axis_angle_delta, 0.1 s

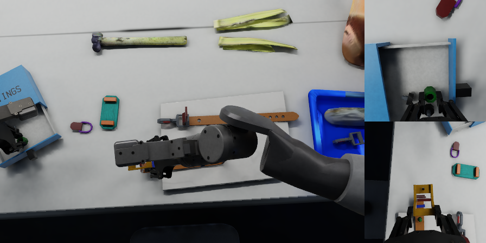R 396 71 166, 7 58 -81, 99 6 13, 36. L 492 429 35, 8 -15 -99, -89 -46 0, 20. Camera 279 3 850, 28 -2 -96, -6 -100 0

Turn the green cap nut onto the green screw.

right position: 0.3 0.0 -0.5; rotation: -0.06 1.00 0.00 6.4; gripper: 2.5
left position: 0.0 0.0 0.0; rotation: 0.20 0.55 -0.81 0.1; gripper: 1.0
